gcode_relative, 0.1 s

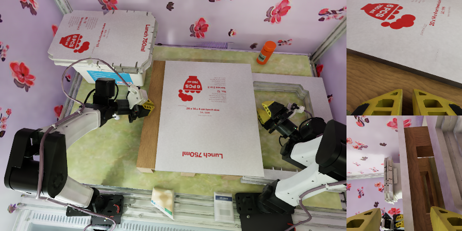R 335 -327 114, 80 60 -6, -7 -1 -100, 46. L 346 98 120, 22 -88 -41, -97 -25 3, 8. Camera -6 10 803, 41 1 -91, -1 -100 -2

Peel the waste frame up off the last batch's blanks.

T1 G91 G1 X0.0 Y0.0 Z0.0 A0.0 B0.0 C0.0 S45.5
T2 G91 G1 X0.4 Y0.3 Z2.5 A-0.1 B-0.5 C0.1 S8.6
